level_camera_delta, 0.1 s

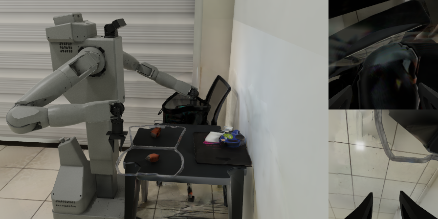R -239 695 1308, -3 98 -19, 100 4 3, 33. L 218 843 2082, -8 87 -49, -93 10 34, 83. Camera 830, 0 34 94, 100 0 0

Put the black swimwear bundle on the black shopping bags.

R498501501500500500501 L501504500501500500501
